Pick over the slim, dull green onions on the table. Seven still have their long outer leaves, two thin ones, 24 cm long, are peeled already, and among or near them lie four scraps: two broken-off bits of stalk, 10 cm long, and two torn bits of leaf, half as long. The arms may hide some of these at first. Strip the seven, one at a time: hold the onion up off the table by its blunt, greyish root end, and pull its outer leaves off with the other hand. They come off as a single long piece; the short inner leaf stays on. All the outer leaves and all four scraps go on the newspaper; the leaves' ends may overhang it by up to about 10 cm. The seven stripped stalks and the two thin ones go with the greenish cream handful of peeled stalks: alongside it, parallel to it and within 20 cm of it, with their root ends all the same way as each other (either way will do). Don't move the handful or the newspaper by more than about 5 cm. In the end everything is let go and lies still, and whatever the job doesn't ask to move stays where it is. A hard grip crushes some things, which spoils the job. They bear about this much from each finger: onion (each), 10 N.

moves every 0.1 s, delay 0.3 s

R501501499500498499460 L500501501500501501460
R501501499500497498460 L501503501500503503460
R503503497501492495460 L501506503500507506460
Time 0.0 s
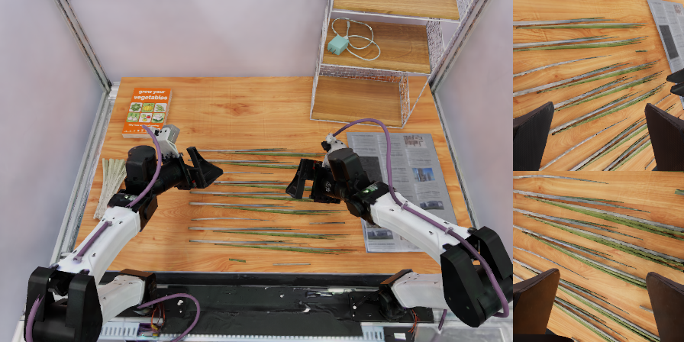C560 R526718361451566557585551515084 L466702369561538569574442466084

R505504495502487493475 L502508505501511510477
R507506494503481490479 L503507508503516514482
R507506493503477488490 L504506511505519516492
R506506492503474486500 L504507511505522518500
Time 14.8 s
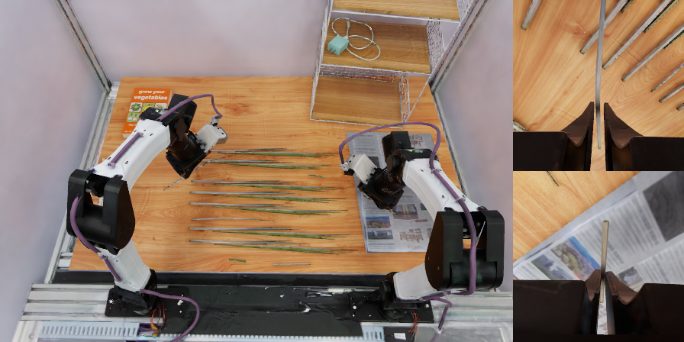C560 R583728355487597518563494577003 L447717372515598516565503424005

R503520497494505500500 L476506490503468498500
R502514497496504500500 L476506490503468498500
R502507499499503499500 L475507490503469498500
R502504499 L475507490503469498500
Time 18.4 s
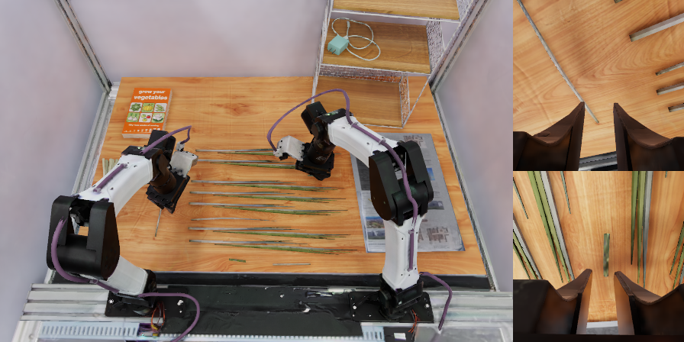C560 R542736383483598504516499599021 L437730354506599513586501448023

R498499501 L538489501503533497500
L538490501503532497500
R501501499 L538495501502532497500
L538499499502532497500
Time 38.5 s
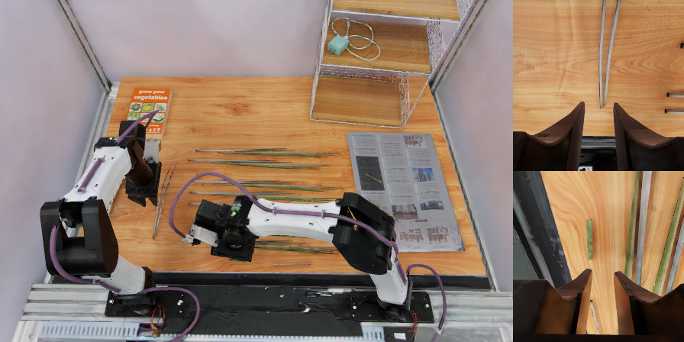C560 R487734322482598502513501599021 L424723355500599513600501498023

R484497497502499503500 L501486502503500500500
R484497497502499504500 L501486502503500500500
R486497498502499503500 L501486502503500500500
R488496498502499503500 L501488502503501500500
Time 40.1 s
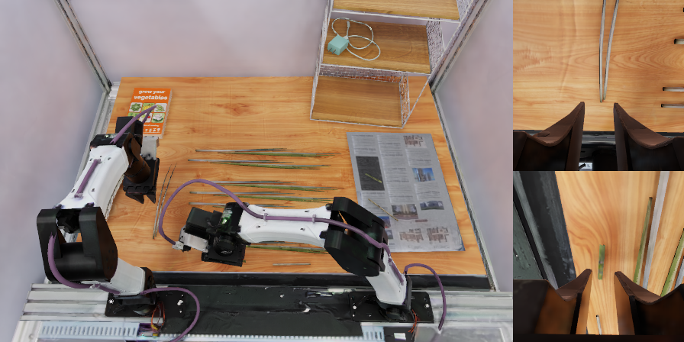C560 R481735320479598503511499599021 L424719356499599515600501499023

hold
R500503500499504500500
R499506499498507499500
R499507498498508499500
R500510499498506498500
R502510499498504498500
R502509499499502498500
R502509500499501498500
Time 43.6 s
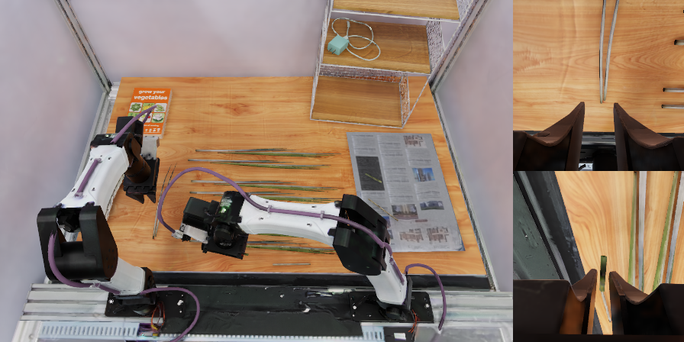C560 R484726320484599502519501598011 L424719356499599515600501499023

hold
R500503499
R500504499
R499504500
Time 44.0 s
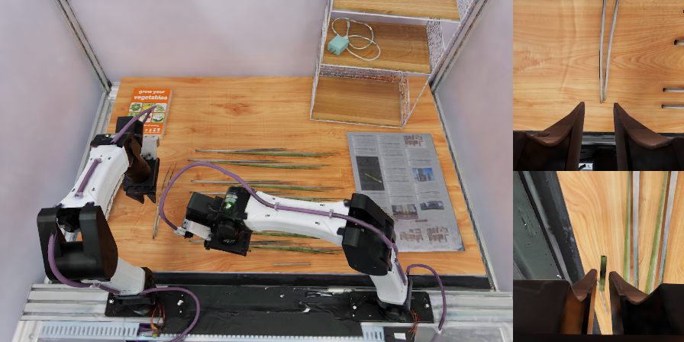C560 R485722321483599503518500598011 L424719356499599515600501499023

R499504499
R500504499
R499503500
R500504500
R499503500
R499503500
R500503500
R500503500
R500503500
R499503500
R500503500
R500503500
R500503500
R506503503500501500500
R513503506500503500500
R526502512500505500500
R535496519501508502500
R535488521503508504500
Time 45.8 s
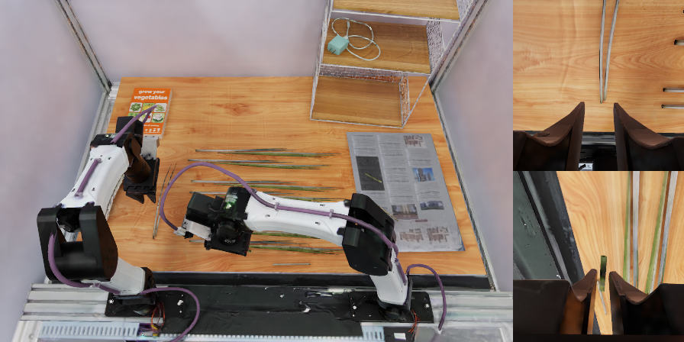C560 R486724321484599502518501598011 L424719356499599515600501499023

R534481523504508507500
R532481523505507507500
R536486523504507506500
R529489519504505504500
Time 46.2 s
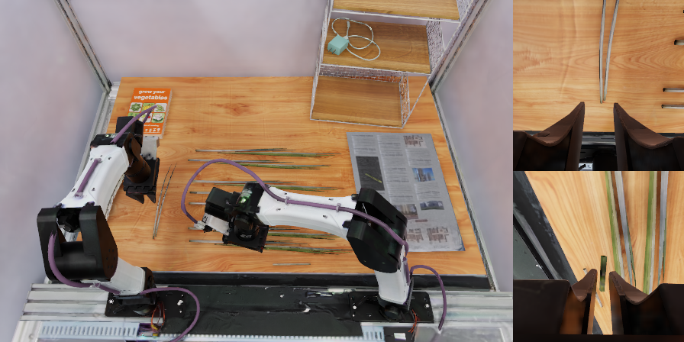C560 R499727327488599503528501596011 L424719356499599515600501499023

R529490519504505504500
R530490519504504504500
R537491521504505504500
R531489518503504503500
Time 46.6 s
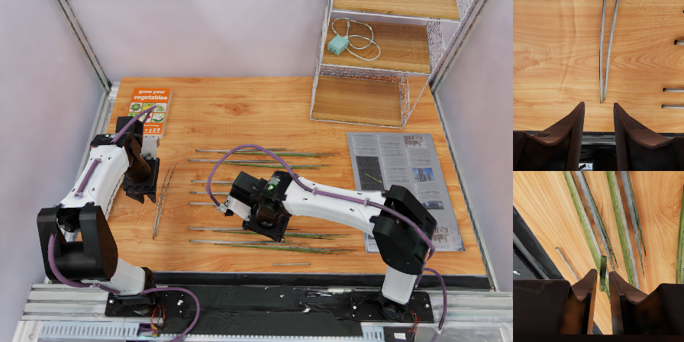C560 R509726332486599505536500593011 L424719356499599515600501499023

R531489519504504503500
R530491518504504503500
R538493518503505503500
R533492516503504503500
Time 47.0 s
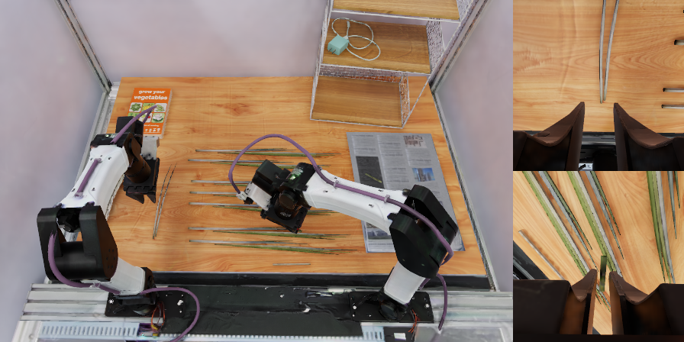C560 R520725338486599508543498590011 L424719356499599515600501499023

R531491518504504503500
R530492517504503503500
R536494519503504503500
R531494516503503503500
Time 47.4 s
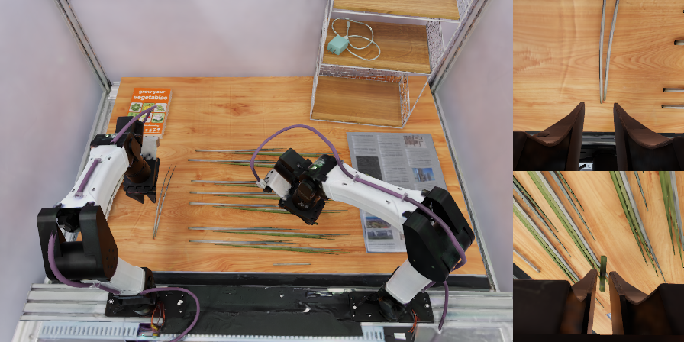C560 R532725344487599511552497586011 L424719356499599515600501499023

R530494516503503503500
R529495515503502504500
R534496518503504504500
R529496515503503503500
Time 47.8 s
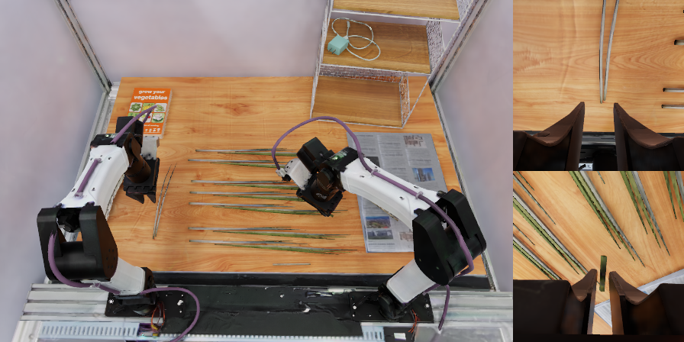C560 R543725350489598514558495581011 L424719356499599515600501499023

R528497516503503503500
R528498516504502503500
R533499519504503504500
R529499516503503503500
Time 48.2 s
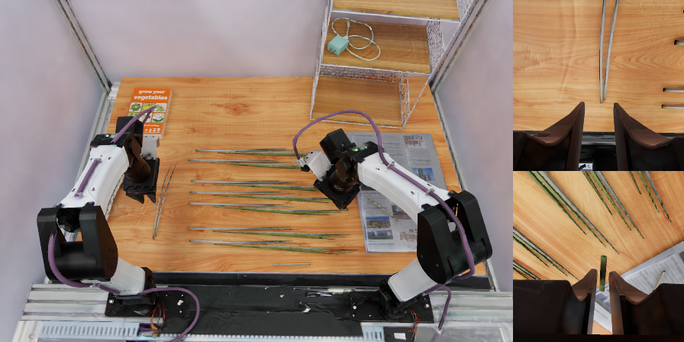C560 R554726355490598515564495576011 L424719356499599515600501499023

R528500516503502503500
R527501517503502503500
R532503520502503503500
R528503518502503503500
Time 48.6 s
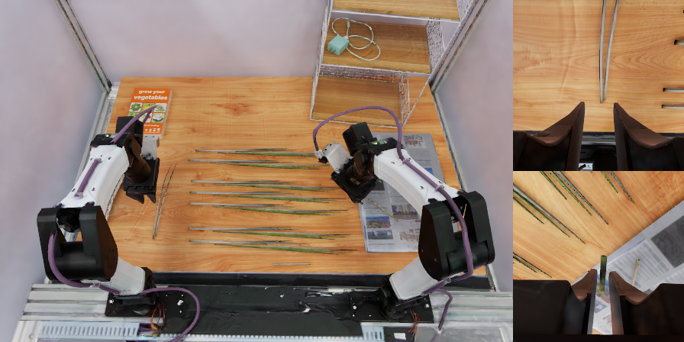C560 R565726360491598519570493571011 L424719356499599515600501499023

R527505520501503503500
R526505523502502503500
R522503524502502503500
R519508520500502503500
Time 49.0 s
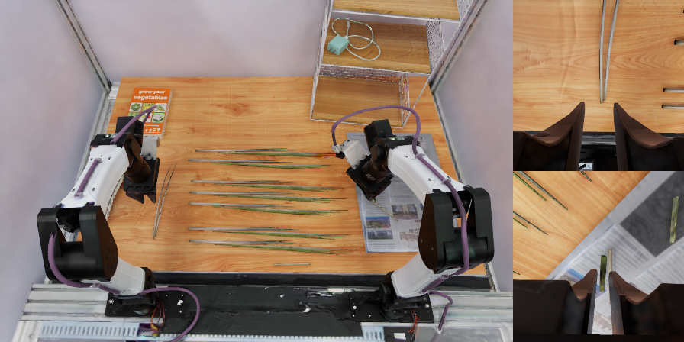C560 R576729363492598518575494566011 L424719356499599515600501499023

R511512514498500503500
R503512510497498504500
R499511507497498504500
R497503508500498504500
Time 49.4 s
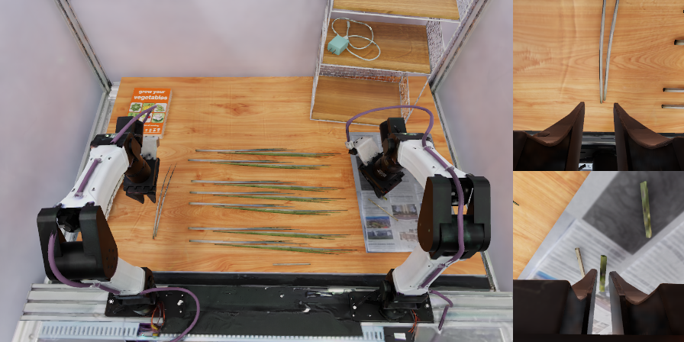C560 R584734366493599515579497561011 L424719356499599515600501499023

R497497509502498503500
R497494510503498503500
R497494510503498503500
R496494510503498503510
